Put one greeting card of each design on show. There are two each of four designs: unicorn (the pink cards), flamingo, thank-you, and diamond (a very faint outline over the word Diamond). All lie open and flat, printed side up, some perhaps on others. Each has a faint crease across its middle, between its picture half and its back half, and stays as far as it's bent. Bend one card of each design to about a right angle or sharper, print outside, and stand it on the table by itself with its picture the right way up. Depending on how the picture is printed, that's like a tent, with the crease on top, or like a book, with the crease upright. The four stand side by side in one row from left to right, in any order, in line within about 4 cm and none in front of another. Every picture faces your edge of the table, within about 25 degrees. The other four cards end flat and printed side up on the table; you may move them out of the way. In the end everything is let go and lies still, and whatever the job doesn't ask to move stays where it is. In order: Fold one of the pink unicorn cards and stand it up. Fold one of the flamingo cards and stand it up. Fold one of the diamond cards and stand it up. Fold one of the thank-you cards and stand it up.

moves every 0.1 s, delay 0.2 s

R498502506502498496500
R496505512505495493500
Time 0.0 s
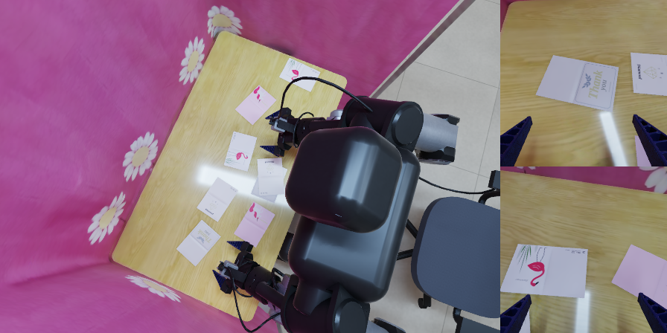C580 R508774329420558516518498598104e624710307 L471775222428558536544499590104e578710172

R491504519507492490500
R490506522508491487500
R488504524509490486500
R490505523508490486500
R492506523507489486500
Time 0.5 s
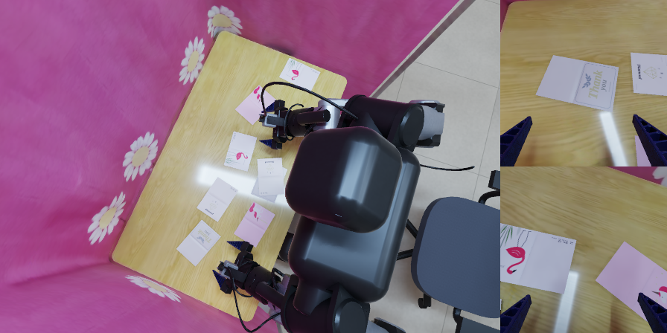C580 R506778336431571514505486599104e617715321 L471775222428558536544499590104e578710172

R493507523506489486500
R494506524506489485500
R495506523505489485500
R496506522504488486500
R498508521504488486500
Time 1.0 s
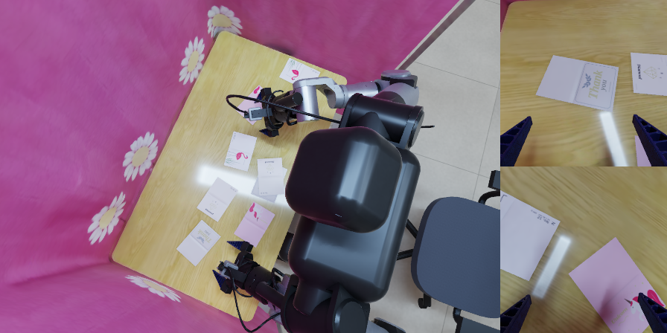C580 R503781347450586509480478595104e600718344 L471775222428558536544499590104e578710172

R499508521503488485500
R500508520502488485500
R501507522502488486500
R503508520502487486500
R504507519501488487500
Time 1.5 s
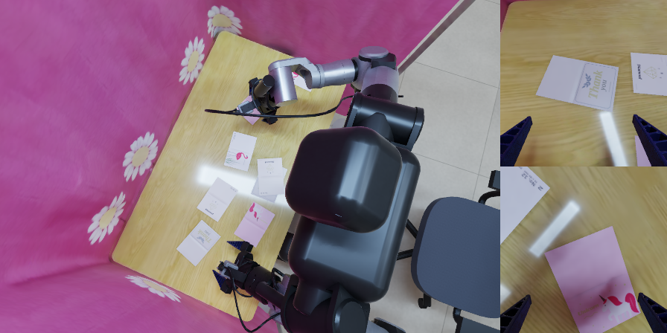C580 R502785357472596505453482587104e583714358 L471775222428558536544499590104e578710172

R504506516500490489500
R503505514500492492500
R502503507500496496500
R503502506500497496500
R503503506500496495500
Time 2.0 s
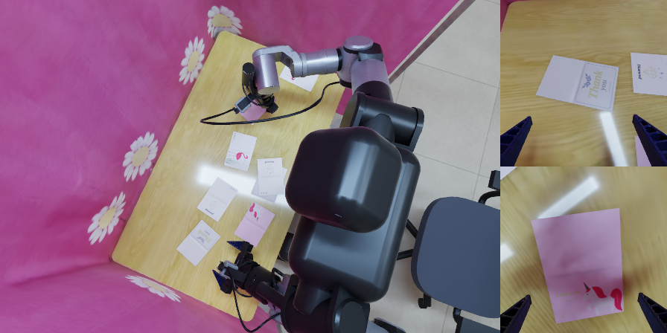C580 R504788364490599502435492576104e572710363 L471775222428558536544499590104e578710172

R502503507500496496500
R503503505499496496500
R503502506499496496500
R502502507500496496500
R502502506500497497500
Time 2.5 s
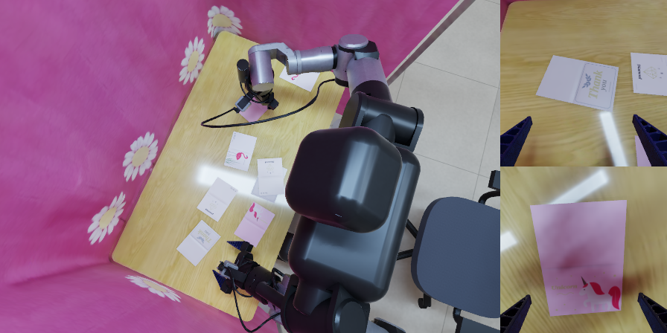C580 R505790367496600500429497571104e569709363 L471775222428558536544499590104e578710172

R502501502
Re499495503
Re499495503
hold
hold
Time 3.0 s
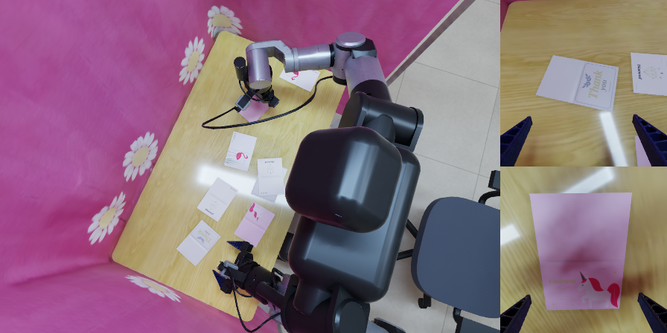C580 R506790368500600500427500568104e567708364 L471775222428558536544499590104e578710172

hold
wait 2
R500502500 L500500500500500500460
R500504499 L500500500500500500460
R500506498 L500500500500500500460
R500507498 L500500500500500500460
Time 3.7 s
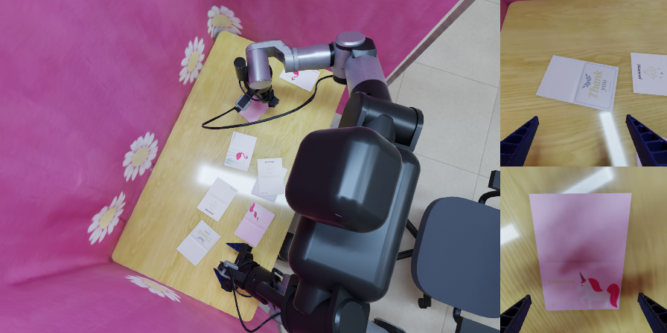C580 R506790368500600500427500568104e567708364 L471775222428558536544499590081e578710172

R501507498 L500500500500500500460
R501506498 L500500500500500500460
R501504498 L500500500500500500473e497499494
R501505499 L500500500500500500491e496499493
R501506500
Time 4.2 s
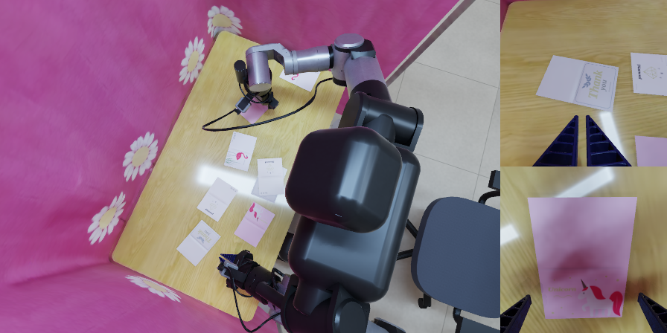C580 R505793367500600500427500568104e567709364 L471775222427559536544499590005e578710172

R501507499
R501507499
R501507499
R501507500
R501505500
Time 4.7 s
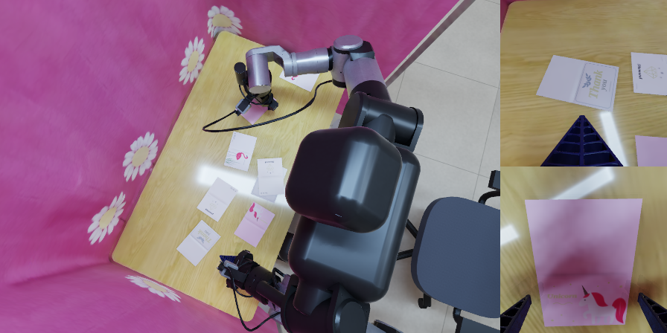C580 R505795367499600500427500568104e566710363 L471775222428559536544499590000e577710170

R501503500
R501503500
R501504500
R501504500 Le497499494
R501504500 Le496499494
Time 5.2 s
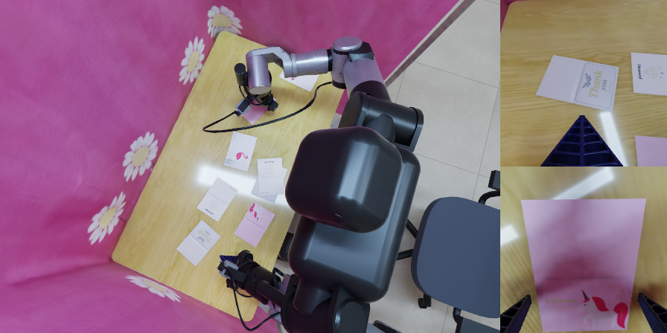C580 R505797367500600500427500568104e566711362 L471775222428559536544499590000e577710170

R501503499
R501503499
R501504500
R500500500
hold
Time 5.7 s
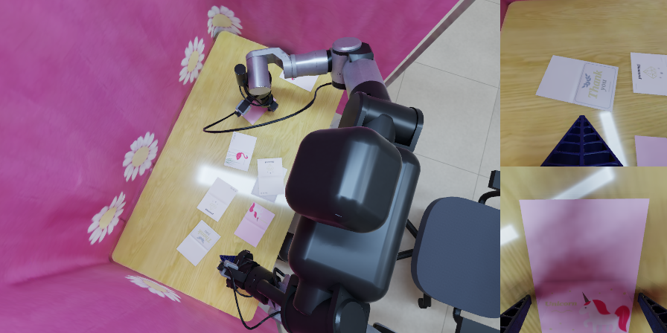C580 R505798367500600500427500568104e566711362 L471775222428559536545499590000e576710169

R500499500
hold
hold
R501501500500500500494
R501503500500500500494
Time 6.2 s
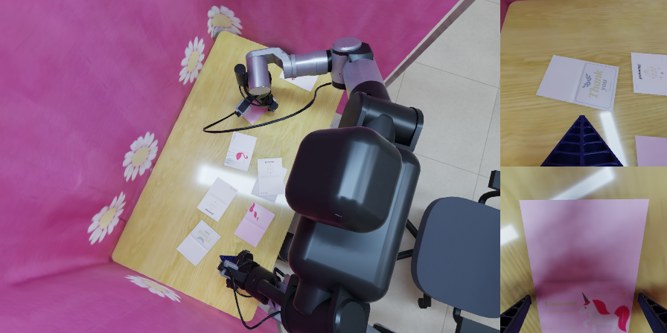C580 R505798367500600500427500568104e566711362 L471775222428559536544499590000e576710169

R500503500500500500488
R500502500500500500488
R500495501500500500488
R500487501500500500490
R500477501500500500494
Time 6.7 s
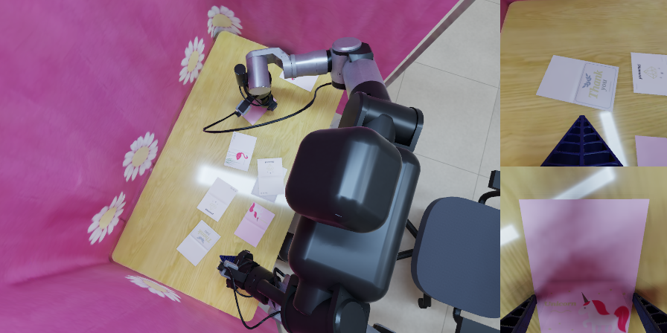C580 R506798367500600500427500568093e566711362 L471775222428559536544499590000e576710169

R499473500500500500494
R499483500500500501494
R499494500500500501504
R501500500
hold
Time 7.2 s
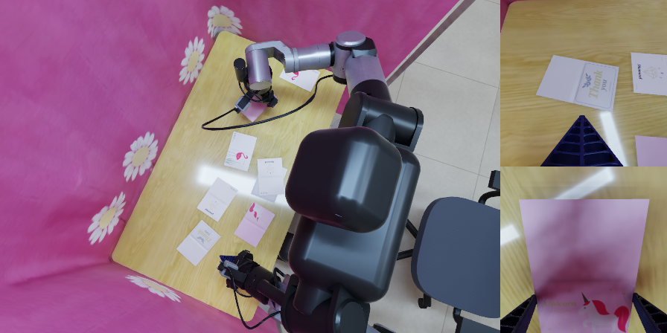C580 R505789367500600500427500568093e567708365 L471775222428559536544499590000e576710169

hold
R495495498499503502500 L496496514500504500500
R491489496498506503500 L493493527499507500500
R489487495497507504500 L490489534499509501500
R489487495497507504500 L490489535500509501500
R490487495497507504500 L490489535500509501500
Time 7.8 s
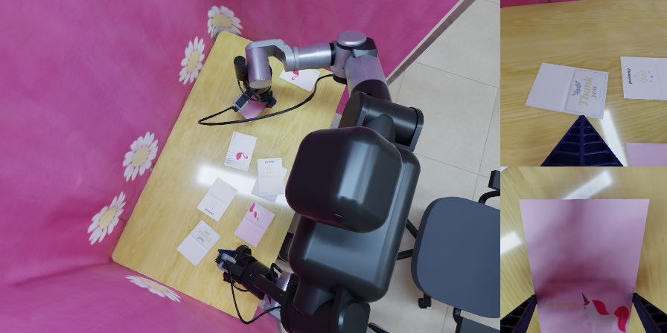C580 R503786365497600497431499572093e567707365 L469774229430559540550500587000e572714168

R494492497498504502500 L494493524500506501500
R494492497498504502500e499493504 L494493524500506501500
R492490495497506503500e499492505 L494493529499508500500
R490488496497506503500 L491489535500510501500e466519502
R492492496498504502500 L494492523500507501500e476511500
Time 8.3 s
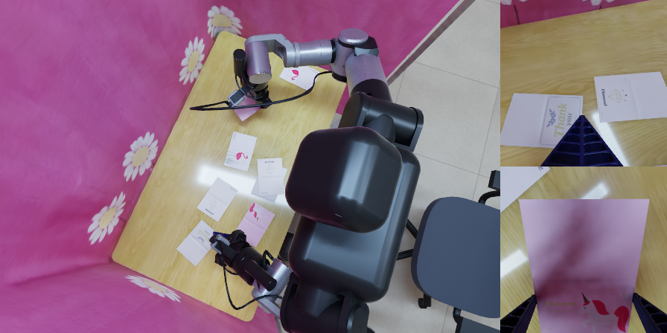C580 R499781363491599493439500579093e567706366 L465770244436559549561501579000e561723170

R492492497498504503500 L495493523500507501500
R492491495497505503500 L495493530500508500500
R490489495496506503500 L493489535501510501500
R493493496497504502500 L495493523501507501500
R493493496497505502500 L496493522500507502500
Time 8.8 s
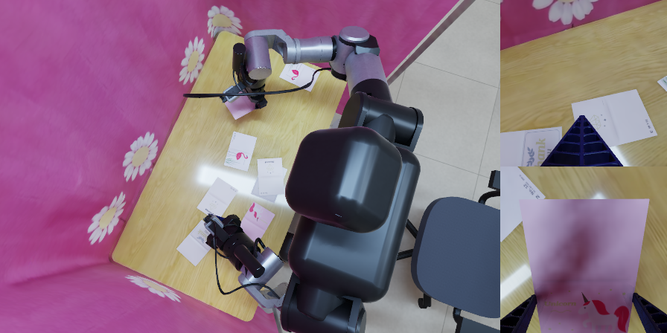C580 R495776361485598489447501585093e567705366 L462765259443557558572502569000e547730172

R492492495496506503500 L497492529500509501500
R490490495496506503500e500495503 L495488535501510502500
R493493496497504502500e500495503 L495493522500506501500
R493493497498504502500 L497493523501507501500
R492492495496506503500 L498491529501509501500
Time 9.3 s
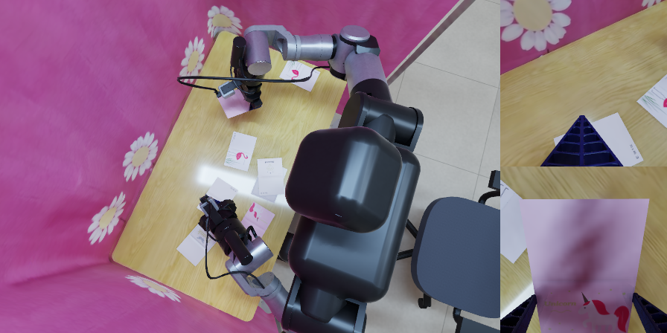C580 R491772359479597485455504589093e566704367 L459760273450555567581503558000e532735177

R489490494496506504500 L496488534501510502500
R493494497497504502500 L497492523501507501500
R493494496497504502500 L499492522501507502500
R491492495496506502500 L500490528501508502500
R489490494495506503500 L499486535502510502500
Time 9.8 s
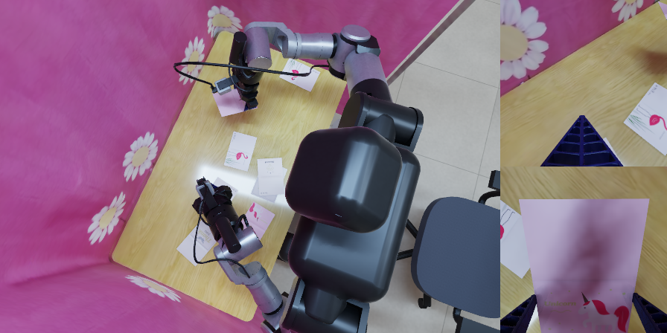C580 R487768357474595482463507593093e566704367 L458755286459553575589503546000e520736183

R492493496497504502500 L499491523501507502500e476496509
R493494497497504502500 L500491521501506502500e478495509
R491493495495505503500 L503489528501509502500
R489491495495506503500 L503484534502510503500
R493495497497504501500 L501489522502506502500
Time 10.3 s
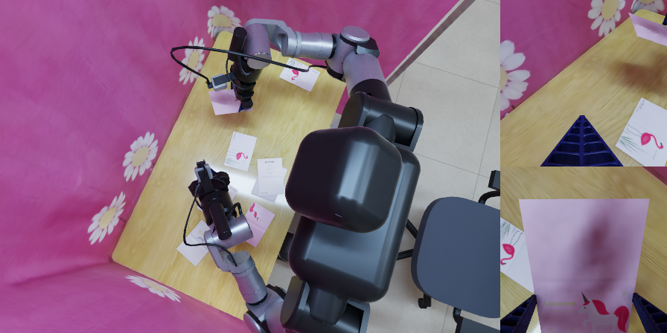C580 R483764355469592478471513595093e565705366 L459750300468549581594505533000e508735189

R493495497496504502500 L503489522502506502500
R491494496495506502500 L504487528502508503500
R490492495495507502500 L505483534503510503500
R493494496496504502500 L503490521501507502500e480490510
R492494496496503502500 L502490521501506502500e481489511
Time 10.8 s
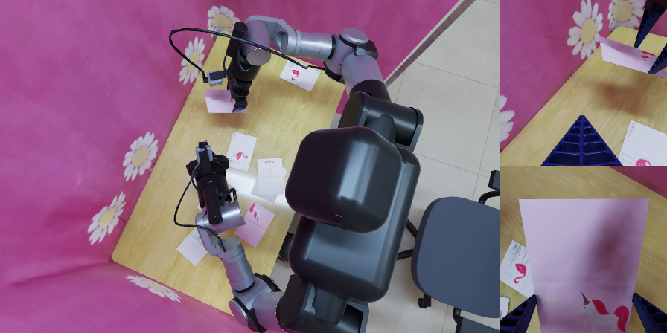C580 R479761353463589474480519596093e565706366 L460743314478545587598509520000e499732197

R491494495495505502500 L504489528502507503500
R489492495494506502500 L505485534503508504500
R493495497496504501500 L503492522501505502500
R494496498497503501500 L500499523501503501500e487489514
R493495497496504501500 L500504531501504501500e487487520
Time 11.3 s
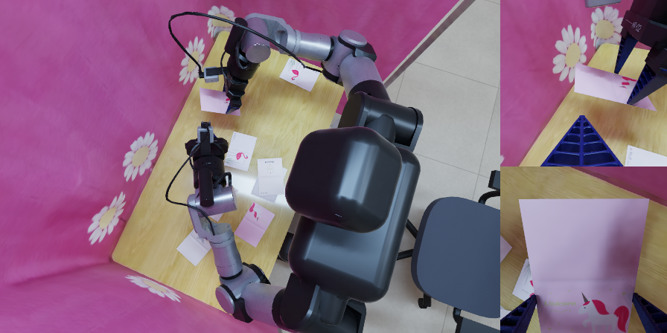C580 R475757351458586470487526596093e563707365 L462736327487541590599513508000e490727206

R492494496496505502500 L500505536501504502500
R494496497498503501500 L500504523
R498499498 L499508521
L497512526e491487520
R500502500499501504500 L493514516e487485510
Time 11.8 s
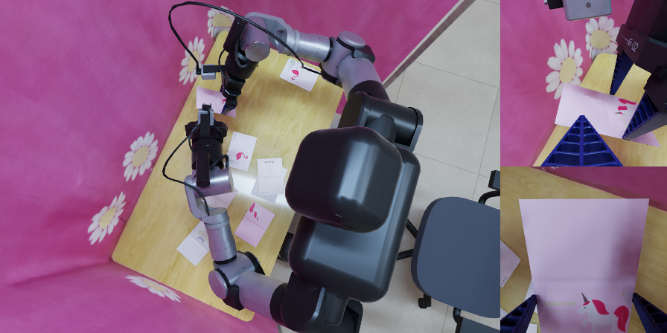C580 R472755349455584469492531595093e563708364 L462738341491539592599515504000e486722215

R500503500499502508500 L486515500
R501503499499503509500 L484518493
R500502499499503509500 L488518493
R500502499499503509500 L491520493
R500502499499504509500 L494519493e495497494
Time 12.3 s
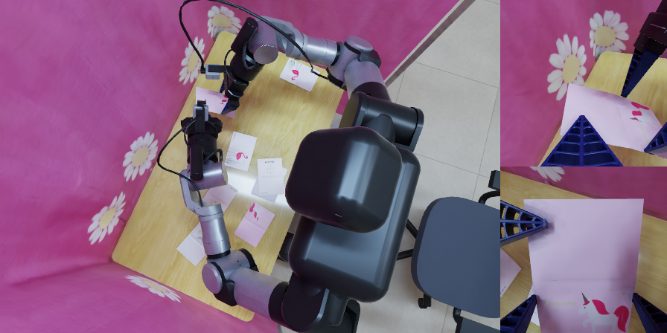C580 R472756349446578469491531595093e569711362 L457744345491538592599515503000e482718218

R500502499499503509500 L498518494e496497494
R499501499499503509500 L499517494
R499502500499504509500 L503517495
R500502499499503509500 L504519494
R500502499499503509500 L507519494
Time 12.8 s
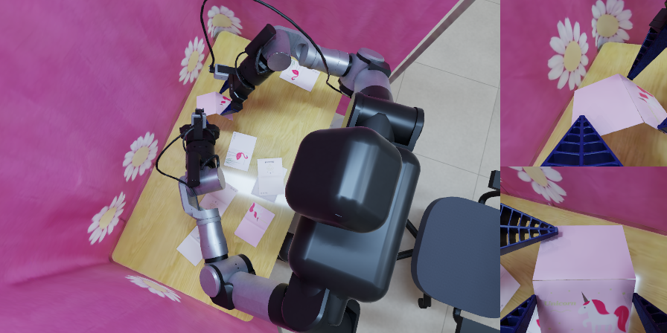C580 R471756349432567472492531595093e579717356 L455752342491538592599515504000e482718215

R499501500499503509500 L510518495
R500501500499502506500 L509512497
R500500500500502504500 L507506499e499500498
R500499500 L502494487e495498485
R500500499 L499486473
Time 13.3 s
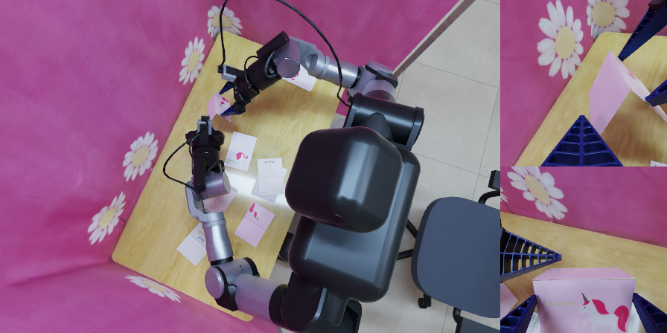C580 R471757349422557474492531595093e586721349 L458760340491539592599515504000e484721213

L499489480
R500505504502503499500 L501485483
R501510509504506498500 L502479478
R501508504503504499500 L499484484
R502512509505508499500 L501494496
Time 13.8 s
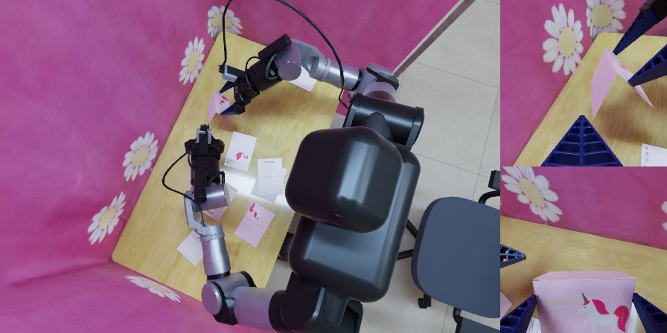C580 R471758351421557479495529596093e587722347 L458754330491539592599515503000e482720204

R503520518509513498500
R505524518510515499500
R504523518510515500500
R505525517510515500500
R504524516510514501500
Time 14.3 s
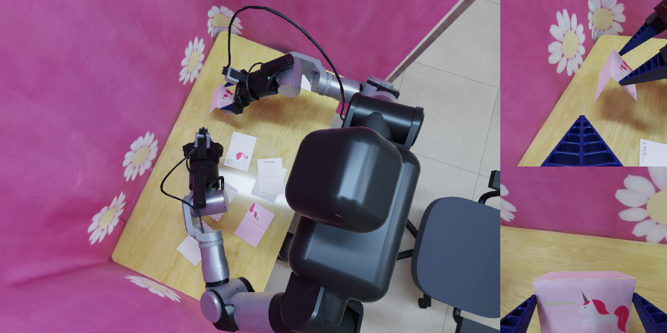C580 R472767360420560505517514598093e589727339 L458751328491539592599515503000e482720200

R503518508505508501500
R500518503502504500500
R499518504502503500500
R498519501e499501499
R499515502501501500500e500499503
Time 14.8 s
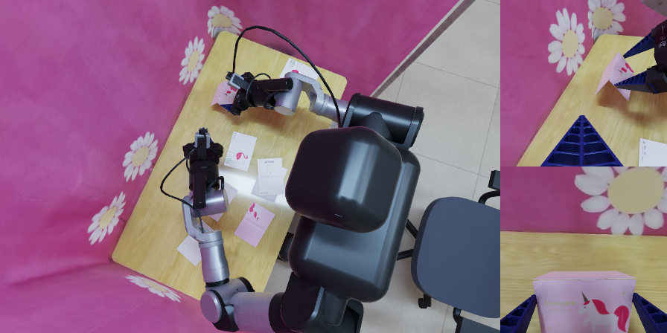C580 R473776366422557526533502594093e588733325 L458751328491539592599515504000e482720200

R499513502
R499511500501501500500
R499508501
R499507500
R499507501501501500500
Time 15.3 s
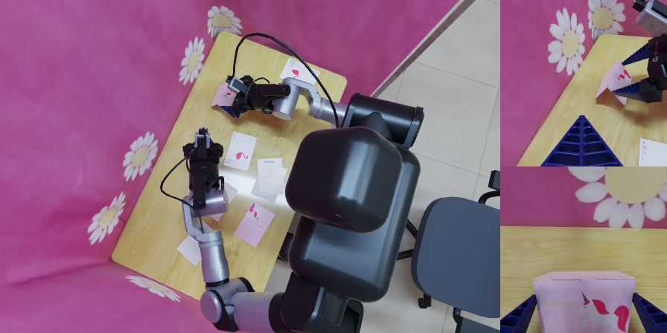C580 R473783368422556529535501594093e587733324 L458751328491539592599515504000e482720200

R499507500
R499507499e501498506
R500504500e502497509
R500503500
hold
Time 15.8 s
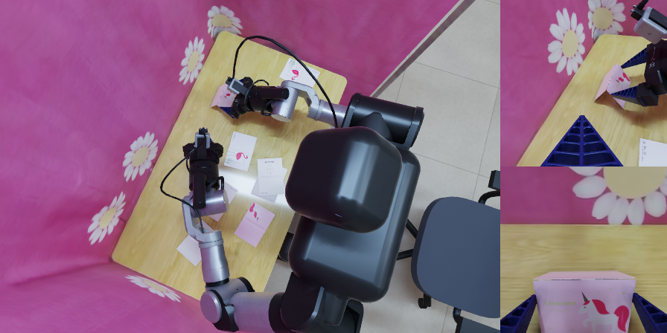C580 R472785368423556530537500593093e587734324 L458751328491539592599515504000e482720200

hold
hold
hold
R500500500500500500514 L506509496495501500540
R500500500500500500510 L512518492491503499540
R505494498500500500507 L518523489488504499540
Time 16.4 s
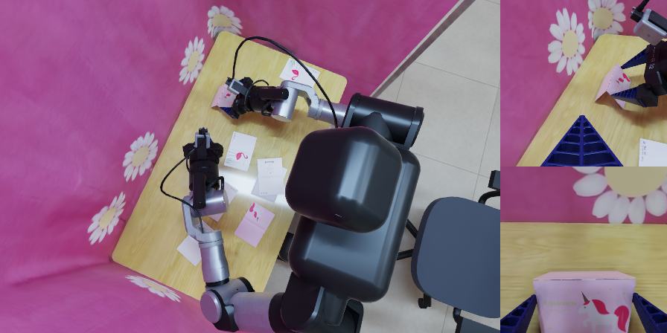C580 R472786368423556530536500593094e587733325 L458752327491540591599515503005e482720200

R509488496 L519527487486505499540
R508489497 L515520491490504499540
R512483497 L513520490490504500540
R518477494 L517526487486504499529
R514481496 L513519491490503499515
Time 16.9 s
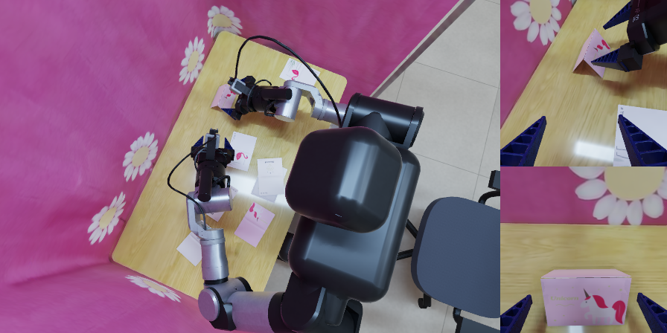C580 R475782367423556530536500593102e590732325 L467763322498558582599513493082e480718201

R505492498e507495504 L513518492490504499500
R501498500e503497505 L516525488486505499500
L514519492490504500500
L512518491491503499500
L513522489489504499500
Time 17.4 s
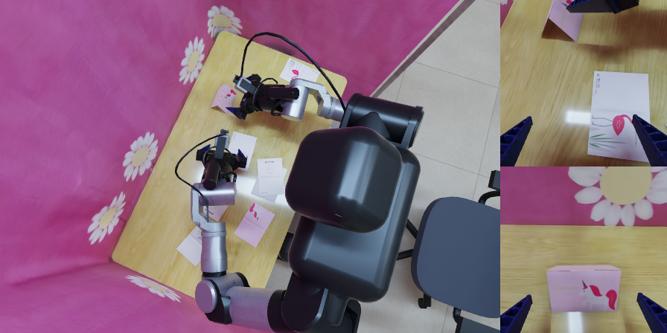C580 R479777365423556530536500593102e595730325 L475775316505574567598508484103e479717206

L514521491489504499500
L510517492492503500500
L508513493494503500500
L506511494494502500500
L505508496495502500500
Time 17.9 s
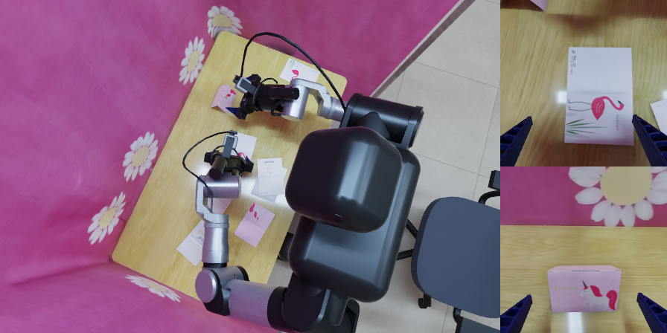C580 R479776365423556530536500593102e595730325 L481784312510583554597503477103e479716211

L504507497497501500500
L503506497498501500500
L503506497497501500500
L503506497497501500500
L502505498498501500500
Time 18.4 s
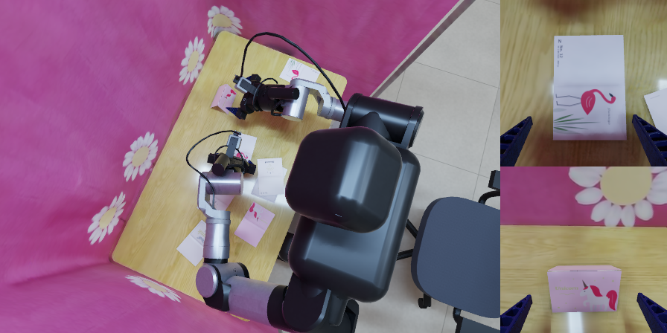C580 R479776365423556530536500593102e595730325 L483788310512587549597501474103e479716213

L502505497498501500500
L501503498
hold
hold
hold
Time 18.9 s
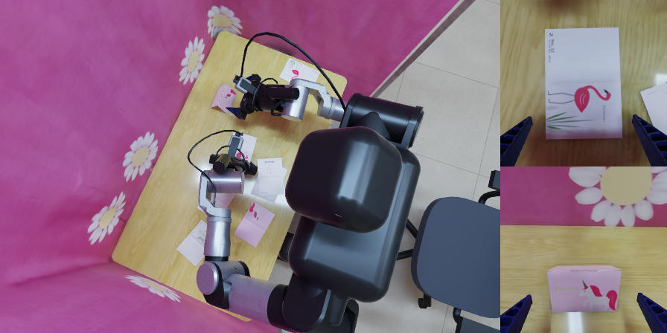C580 R479776365423556530536500593102e595730325 L485789309513588546596500473103e479716214

hold
R500500500500500500460 L501503501
R500500500500500500460 L501505501
R500500500500500500460 L502505502
R500500500500500500460 L501506501
R500500500500500500467 L502506501
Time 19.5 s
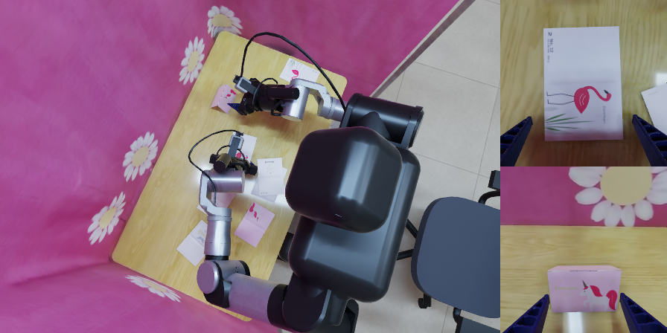C580 R479776365423556530536500593063e595730325 L485791309512588545596500473103e480716215

R500500500500500500483 L501505501
L501505501
L501505501
L501506500e499498503
L501506501499500499500e498497503
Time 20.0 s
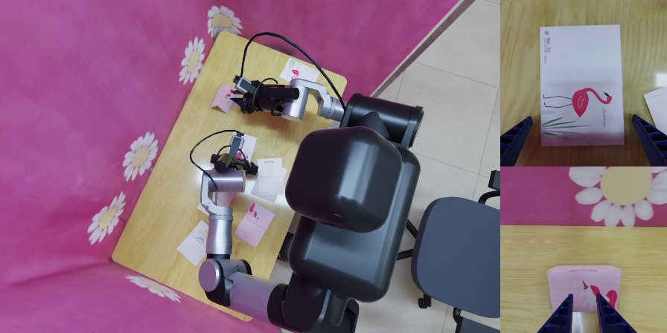C580 R479776365423556530536500593024e595730325 L485793310512588545596500473103e480717216

L499506500
L499504501
L500503500
L500503500
L501503500
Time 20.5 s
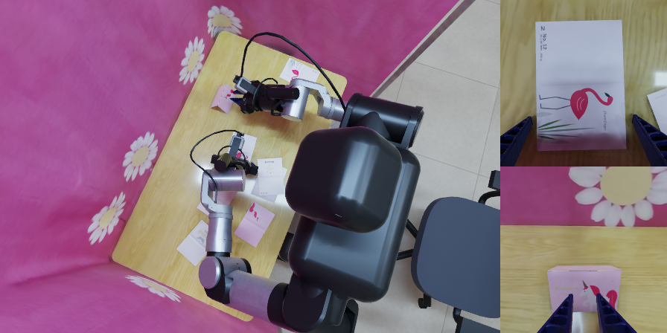C580 R479776365423556530536500593024e595730325 L485796310513589544596499473103e480717217

L501503501
L501503501
L500503500
L500503500
L500503500
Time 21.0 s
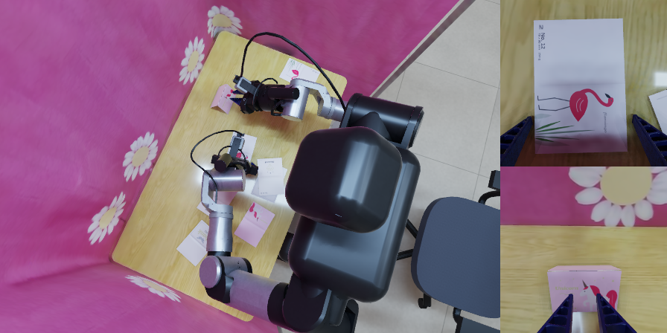C580 R479776365423556530536500593024e595730325 L486797310513589544596499473103e481717217

L500503500e497497500
L500500500
L500500500
hold
hold
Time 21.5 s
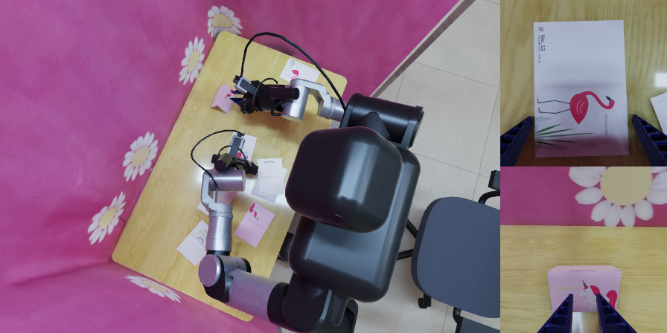C580 R479776365423556530536500593024e595730325 L486797310513588545596500472103e480716218

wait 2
L500502500501500500494
L500503500501500500494
L500503499500500500488
L500503498499500500488
L501495498499500500488
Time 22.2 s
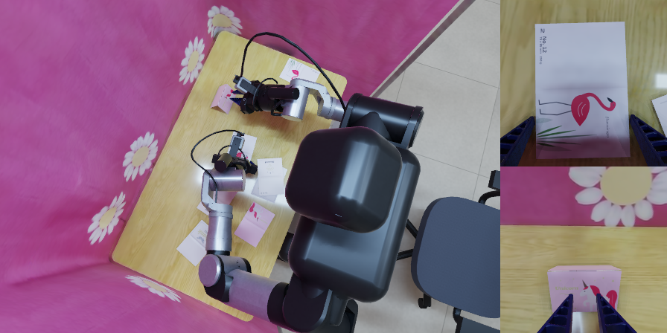C580 R479776365423556530536500593024e595730325 L485797311513588546596500473097e480716218

L501488497500500500490
L499478500501500500494
L498472501501500500494
L499480503501501501494
L500493502500500501504
